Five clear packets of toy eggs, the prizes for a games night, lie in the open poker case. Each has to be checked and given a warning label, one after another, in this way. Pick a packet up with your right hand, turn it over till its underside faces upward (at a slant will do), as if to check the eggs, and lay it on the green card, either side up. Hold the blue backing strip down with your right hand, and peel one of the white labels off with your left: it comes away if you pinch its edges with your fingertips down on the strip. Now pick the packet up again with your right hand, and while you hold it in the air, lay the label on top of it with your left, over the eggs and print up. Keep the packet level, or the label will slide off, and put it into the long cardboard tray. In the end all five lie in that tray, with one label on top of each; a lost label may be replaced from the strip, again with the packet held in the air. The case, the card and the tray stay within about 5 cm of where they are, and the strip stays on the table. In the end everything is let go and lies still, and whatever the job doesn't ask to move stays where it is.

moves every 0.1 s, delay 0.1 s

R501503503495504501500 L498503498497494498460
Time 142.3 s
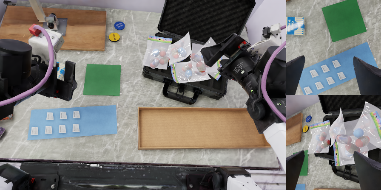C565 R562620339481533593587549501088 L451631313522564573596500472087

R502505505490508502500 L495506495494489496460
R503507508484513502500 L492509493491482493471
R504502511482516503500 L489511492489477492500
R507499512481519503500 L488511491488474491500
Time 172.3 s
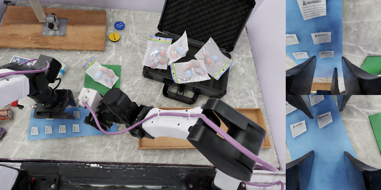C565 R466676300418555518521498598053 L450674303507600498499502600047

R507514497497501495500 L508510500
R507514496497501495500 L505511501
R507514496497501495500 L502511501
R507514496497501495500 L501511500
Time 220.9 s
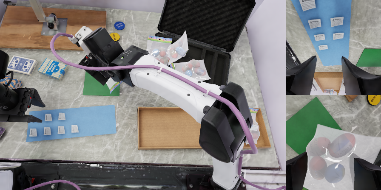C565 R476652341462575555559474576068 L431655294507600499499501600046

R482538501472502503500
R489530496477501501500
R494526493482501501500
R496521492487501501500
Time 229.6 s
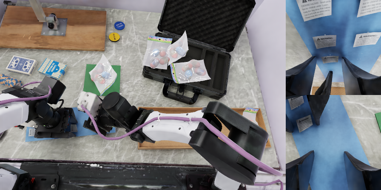C565 R466676297419555518521499598053 L452678288507600497497503600046

R505512494498499496500 L501506500
R505512494498499496500 L501506500501499500494
R505512494498499496500 L501506500501499500494
R505512494498499496500 L501506500501499500488
R505512494498499496500 L501506497499500500488
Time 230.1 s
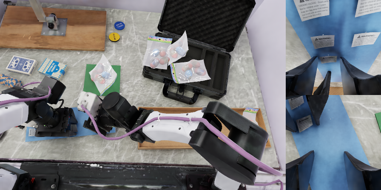C565 R466676297419555518521499598053 L452678289507600499496502600040

R505512494498499496500 L501506497499500500488
R505512494498499496500 L500506495498501501488
R505512494498499496500 L500506495498501501488
R505512494498499496500 L500506495499501501489
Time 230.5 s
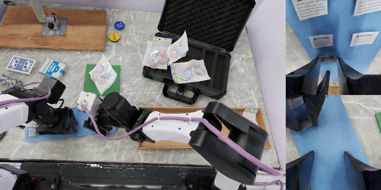C565 R466676297419555518521499598053 L453678289508600499496501600029

R505512494498499496500 L500506496499500501492
R505512494498499496500 L500506497499500501493
R505512494498499496500 L500506497499500501494
R505512494498499496500 L500506497499500501494
R505512494498499496500 L500501497499500500504
R505512494498499496500 L500497497
R505512494498499496500 L500492497
R505512494498499496500 L500487499
R505512494498499496500 L500482499
R505512494498499496500 L501477499
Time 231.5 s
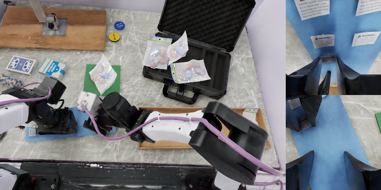C565 R466676297419555518521499598053 L453678289507600499496501600026

R505512494498499495500 L501469499
R507513495498500495500 L502463500
R507512495498500495500 L502469500
R507512495498500495500 L502478499
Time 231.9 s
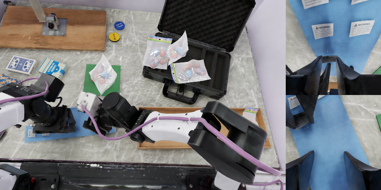C565 R466676297418555517520499598053 L452672289507600499495501600026

R507512495498500495500 L501487498
R507512495498500495500 L502489499
R507512495498500495500 L503489502
R507512495498500495500 L503489503
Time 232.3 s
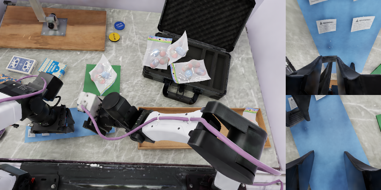C565 R466676297418555517520499598053 L452670288506600497495503600026

R507512495498500495500 L503490504
R507512495498500495500 L503493503
R507512495498500495500 L502496501
R507512495498500495500
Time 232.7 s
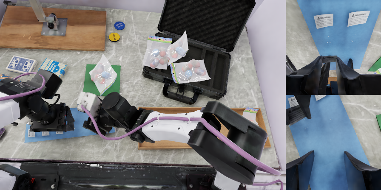C565 R466676297418555517520499598053 L452668289507600499495502600026

R507512495498500495500
R507512495498500495500
R507512495498500495500
R507512495498500495500
R503507497499500496500 L500495502500503497500
R500501498500500498500 L499489502500505495500
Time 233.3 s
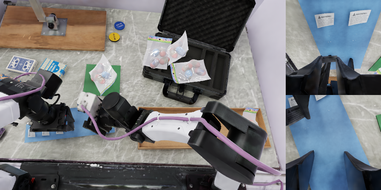C565 R466676297418555517520499598053 L452668289507600498496502600026

R494494501501500501500 L498484503500507491500
R489486503502500503500 L496481502499509490500
R486477504502500505500 L496480500498510488500
R483468506503500506500 L497479499498512488500
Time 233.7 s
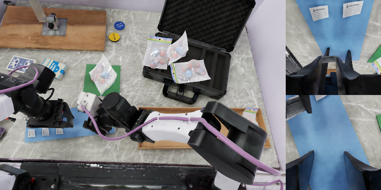C565 R466676297418555517520499598053 L452663291514599499500501600026

R484456507503501506500 L498480498497513487500
R485444509503501506500 L498481497497513487500
R488433519503504504534 L499483496496513487500
R492422529502507504534 L499484495496512487500
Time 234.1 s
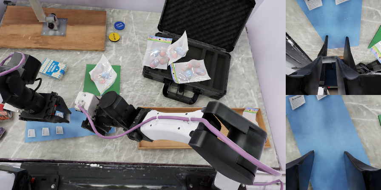C565 R466675296420558516520500598058 L451655292525597497510500600026

R491426529504507506525 L500490495496509491500
R494436526504507507500 L500494495496507493500
R502446532503509503500 L500494496496507493500
R505447540501511500500 L498492498497507492500
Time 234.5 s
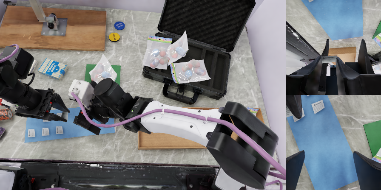C565 R465665300422560517522501598087 L451651292532594493518501598026

R504438551502513500500 L497489500497507491500
R501444543503511503500 L498493498497505493500
R506456540502511500500 L499492498497505492500
R511468540500511497500 L499491497497506492500
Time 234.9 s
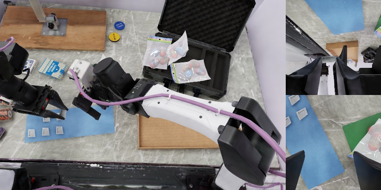C565 R466656311426563523530501595087 L451648293537592491523500597026

R511467548499512495500 L498489499497506491500
R512467555500513496500 L498488500497507490500
R514471553501513496500 L499489498496507490500
R514477544501511496500 L499490498496506491500
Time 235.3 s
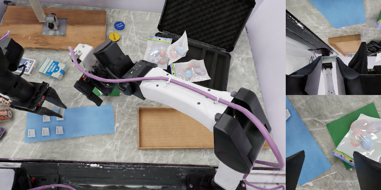C565 R469654322434570526539502592087 L450645293542590488529500596026

R511480536501509497500 L499491497497505492500
R506477527502507499500 L499494497497504493500
R505475525504506501500 L499494498497503493500
R503474524505506502500 L499495498497503493500
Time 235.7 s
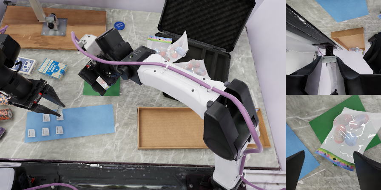C565 R473657329441576527545503589087 L450642293546587485534499594026

R502473526506506502500 L499495499497503493500
R501473527506506503500 L499495499497502494500
R501473526506506503500 L499495499497502494500
R502473525506506503500 L499495500497502494500
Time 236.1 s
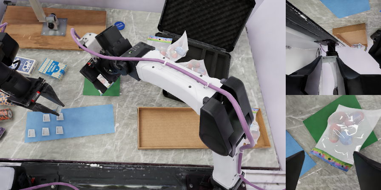C565 R474658332444578527548503588087 L450640293549586483536498593026

R501472525506506503500 L499495500497502494500
R500471524506505504500 L499496500497501495500
R499470522506504505500 L499498499497501495500
R499470520507504505500 L499499499497500496500
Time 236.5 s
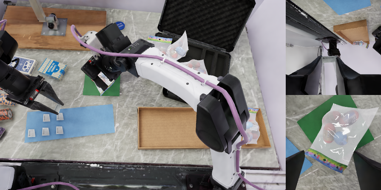C565 R475659334447580528549503587087 L450639293551584481539497592026

R498469518507504505500 L499500499497499496500
R497469517507503506500 L499501500497499497500
R496469517507503506500 L499501500498499497500
R496468517507503506500 L499501500498499498500
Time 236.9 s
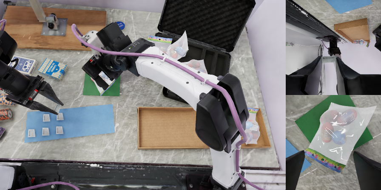C565 R476659335447580528550503587087 L450638293552583480539498592026

R496470516507503506500
R498477511505502504500
R499485505503501503500
R499487502503501502500
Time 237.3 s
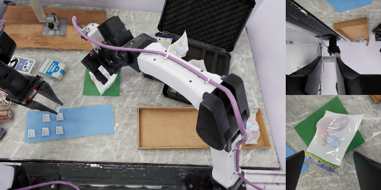C565 R475655339446578532552501586087 L449638294553582480538498592026

R498488501502500502500
R498489500502500502500
R498489500502500502500
R498492499
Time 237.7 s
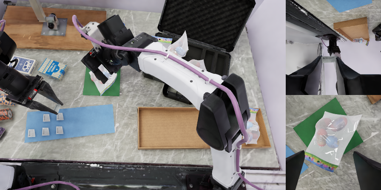C565 R475653339445577533552500585087 L450638293553582480538498592026

R498495499
hold
R500503501
R500504501
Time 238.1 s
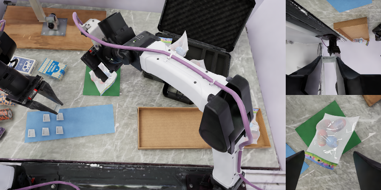C565 R475651339444576534552500585087 L450638293553582480538498592026

R500504500
R499504500
R499504500
R500504500
R500504500
R500504500
R499510500
R497516501
R494527502
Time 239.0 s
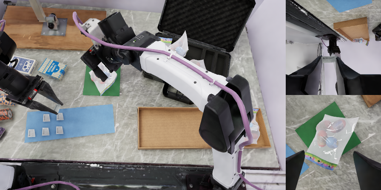C565 R475650340444575535552500585087 L450638293553582480538498592026

R493538502498499499500
R493548501497499498500
R494554499496499496500
R494553499496499496500
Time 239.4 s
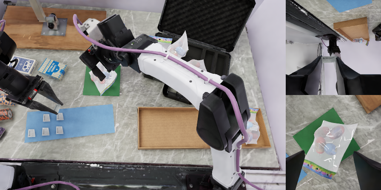C565 R473654342442573537553499585087 L450638293553582480538498592025

R494548499497499497500
R493546498498499498500
R493547497497499498500
R494545496497499497500
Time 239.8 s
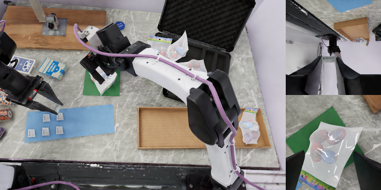C565 R471663344443573536553499585087 L450639293553582480538498592025

R494543496497499497500
R497534494497499497500
R498526493497499497500
R500521492497499497500
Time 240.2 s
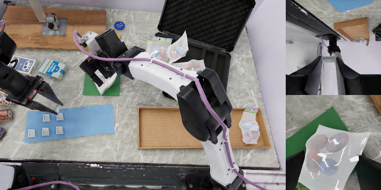C565 R469670345443574536553499585087 L450639293553582480538498592025

R501520492497499497500
R501520492497499497500
R501521492497498497500
R502520492497499497494
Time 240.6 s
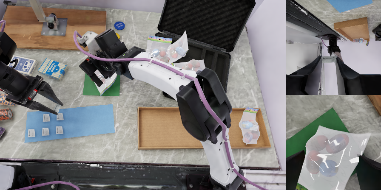C565 R469670345442573536553499585087 L450639293553582480538498592025

R503517493497499497494
R503510496498499498488
R501501499500500499488
R501497500501500500488
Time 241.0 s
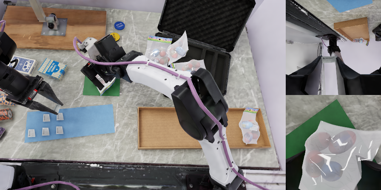C565 R469676343444576534552500585076 L450639293553582480538498592025

R501497500501500500488
R501497500500500500488
R501497500500500500488
R501497500500500500488
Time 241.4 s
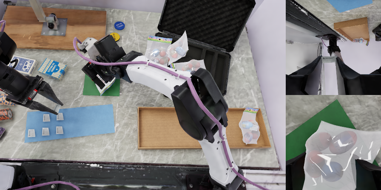C565 R469676343444576534552500586067 L450639293553582480538498592025

R501497500500500500488
R501497500500500500494
R501497500500500500494
R499491502502500502494
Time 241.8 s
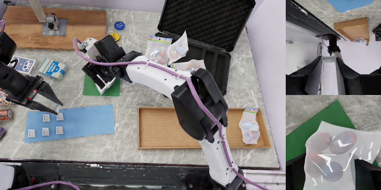C565 R469676343444576534552500586066 L450639293553582480538498592025

R496484504503500503504
R494472506505500505500
R492460507506500507500
R494446505506499507500
R495433502506499507500
R496438502505499506500
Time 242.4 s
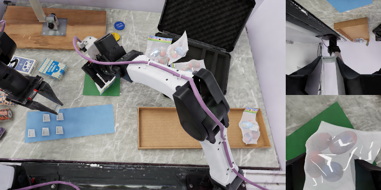C565 R469673343443575534552500586066 L449639293553582480538498592025

R503446491505498505500
R510458479504496504500
R514469474502495502500
R516477467502493501500
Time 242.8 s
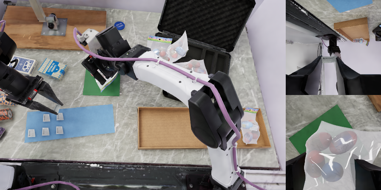C565 R472662339442573535552499586066 L449639293553582480538498592025

R514481467502492502500
R514487467501492502500
R513484467502491503500 L505500501
R511481468503491504500 L510500503
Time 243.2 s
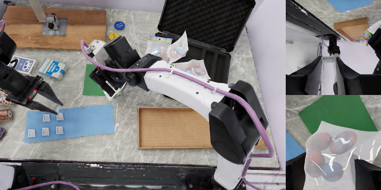C565 R480661328443576531548500588066 L449639293553582480538498592025

R510481470503492505500 L513500504499501500500
R510481469503491505500 L523499507
R510483468503491505500 L531498511
R510485471503491505500 L532496513
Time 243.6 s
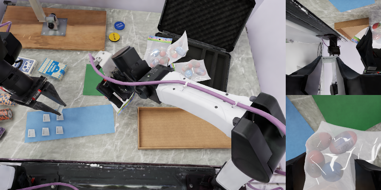C565 R487660318443577527543500590066 L453639293552582477539501592025

R511486468503491504500 L537494518502499498500
R511486467503491505500 L541491522503499497500
R510488470502492504500 L541490523503499497500
R510489470502492504500 L545489523503499496500
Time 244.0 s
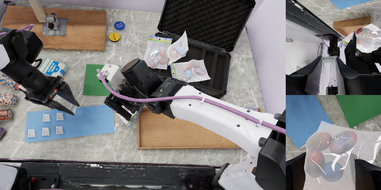C565 R493659307442578524538500592066 L462640295550583473542504591025

R509489472502492504500 L547489523503498496500
R508493475501493503500 L542489521503498496500
R503493484501494503500 L545490518503498496500
R497493493501495502500 L544491516503498496500
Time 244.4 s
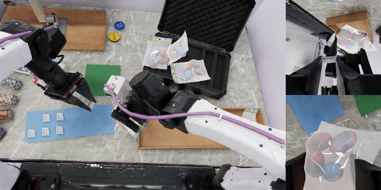C565 R498658299440577522534500594066 L473640298549583472543505590025

R496496496500496502500 L537491513503498496500
R496497497500496501500 L535493510503498495500
R496497496500497502500 L531495508503498495500
R496497496500497502500 L531496506503499495500
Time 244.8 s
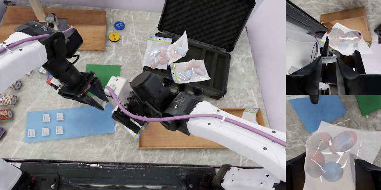C565 R498657298439576522533500594066 L481641299549583472542506591025

R497497497500497501500 L527495505503500495500
R497497498 L523496504503499495500
R498497499 L520496503503499495500
R499497500 L520497501503499495500
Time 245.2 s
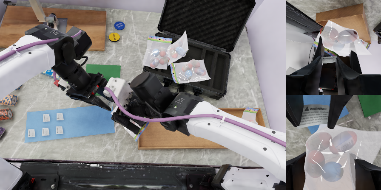C565 R497657297438576520531500595066 L486642300549583473541505591025

R499497501 L519498498502500496500
R499497501 L518498497501500496500
R500497501 L518497498502500496500
R500497501 L516498498502500496500
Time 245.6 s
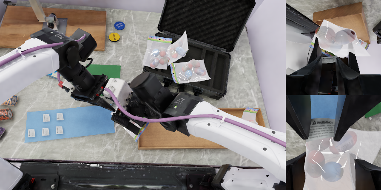C565 R497657297438576520530500595066 L489643299550583474541504591025

R499497502 L514497498501501496500
R499497502 L511495499501501496500
R499497502 L510494500502501496500
R499497502 L510494500502501496500
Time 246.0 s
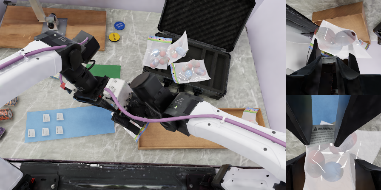C565 R497657297438576519530500595066 L491644299550583474541505591025

R499497502 L510494500502501496500
R498497502 L509494499501501496500
R499497502 L506495500501500497500
R499498502 L503496501
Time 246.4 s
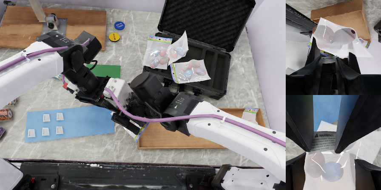C565 R497657297438576520530500595066 L492644298551582474541503591025

L501497501
L500498500
hold
hold
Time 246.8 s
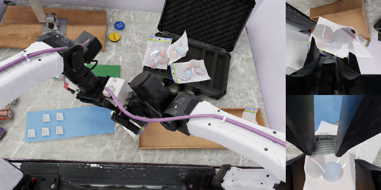C565 R497656297438576520530500595066 L493643298552581474541503591025

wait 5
L504500498
L507501498
L509503497
L508505497
L508506498
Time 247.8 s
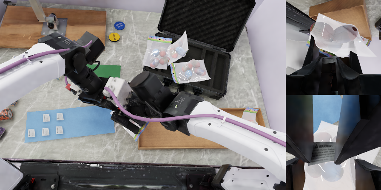C565 R497656297438576520530500595066 L495643298552581474541502591025

L507507498
L508507498
L505506499
L503505500
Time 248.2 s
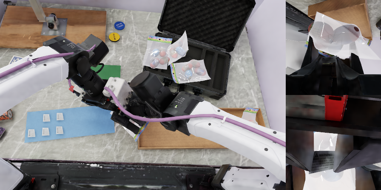C565 R497656297438576520530500595066 L497644296552581474542502591025

L501504501
L500504501
L499505501
L499505500
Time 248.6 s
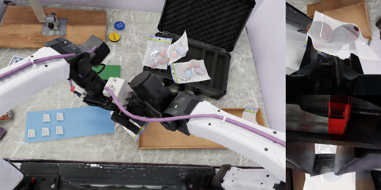C565 R497656297438576520530500595066 L498644297553581475541502591025

L499504500
L499504500
L499503501
L499503501
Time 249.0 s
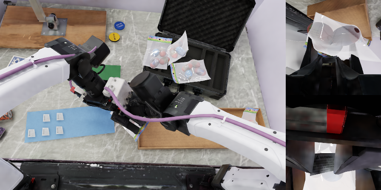C565 R497656297438576520530500595066 L498645296552581474541502591025

L499503500
L499502500
L499502500
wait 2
L500501501500500500514
L500501500500500500511
L500501500500500500508
hold
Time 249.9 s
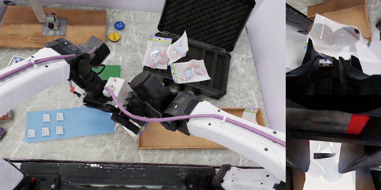C565 R497656297438576520530500595066 L498645296552581475541502591036

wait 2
L495496503
L490492505
L480486509
L471479514
R508501500499503500500 L464475517
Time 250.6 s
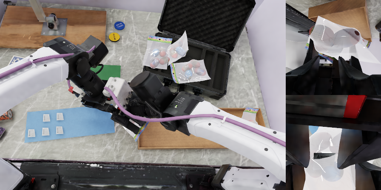C565 R497656297438576520530500595066 L495645297552582474540503592036

R516502500499505500500 L462474515501501500500
R530503500499509500500 L465482506500502501511
R543503500499513500500 L468489499500501503511
R538501500500512501500 L476493496500501503508
